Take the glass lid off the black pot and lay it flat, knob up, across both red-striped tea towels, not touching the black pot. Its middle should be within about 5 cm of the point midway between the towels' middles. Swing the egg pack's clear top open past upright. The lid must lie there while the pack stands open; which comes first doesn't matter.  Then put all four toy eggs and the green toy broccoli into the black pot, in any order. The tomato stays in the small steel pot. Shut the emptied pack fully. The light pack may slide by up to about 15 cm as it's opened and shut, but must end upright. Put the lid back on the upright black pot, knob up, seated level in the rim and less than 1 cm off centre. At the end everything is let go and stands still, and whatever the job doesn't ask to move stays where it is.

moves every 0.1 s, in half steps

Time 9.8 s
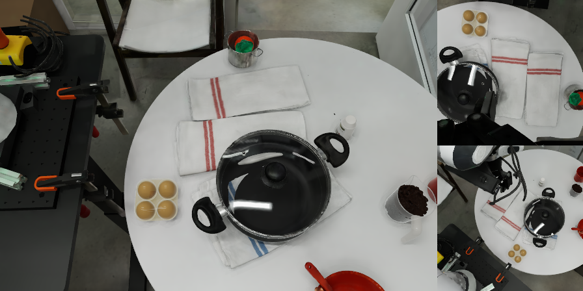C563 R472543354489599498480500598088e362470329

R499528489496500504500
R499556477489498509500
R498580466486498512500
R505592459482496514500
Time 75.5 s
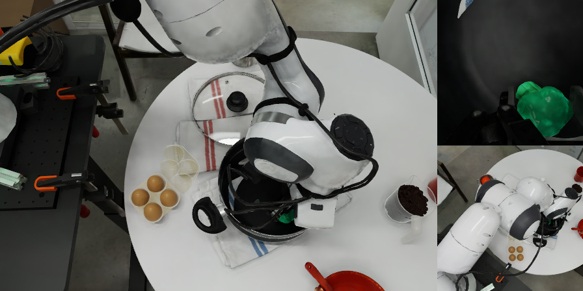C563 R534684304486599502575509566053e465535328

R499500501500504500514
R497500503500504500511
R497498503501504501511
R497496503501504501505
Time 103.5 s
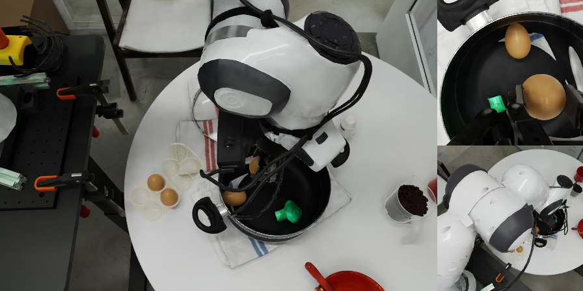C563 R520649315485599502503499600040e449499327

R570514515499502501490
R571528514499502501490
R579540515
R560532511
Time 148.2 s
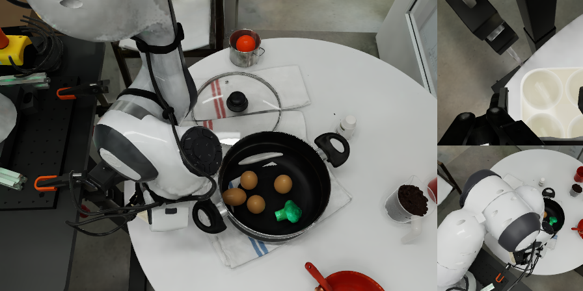C563 R454673306451587510552519583066e454507323

R498506487
R497506489
R497504492
R497504494
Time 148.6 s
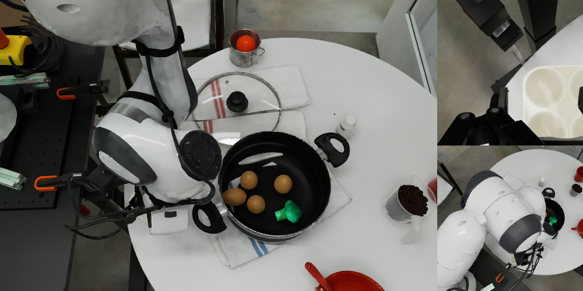C563 R454673305452587511552518584066e454506322

R498504496
R497504497
R505462507
R512418516499500499500
R529408537498500493506
R538402562497500489506
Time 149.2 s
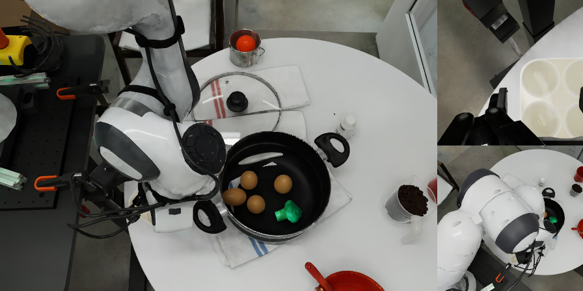C563 R458669305454588509551517584070e452503324

R539408582498502487500
R537428593497502486500
R537448599498502485500
R541466600496504483500
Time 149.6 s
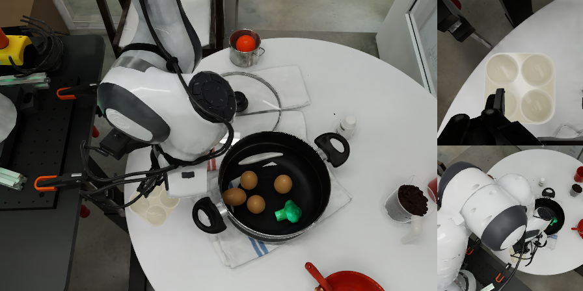C563 R466662316461592507550515585073e447496330

R526476575498504487500
R529480572498506487500
R533482574499506486500
R543482583499506483500
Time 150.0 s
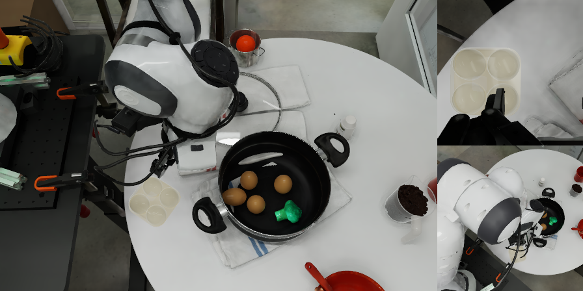C563 R471662324466594505550513585073e446495333

R531480569499506486500
R536480573499506486500
R542482576498506485500
R551482587499506483500
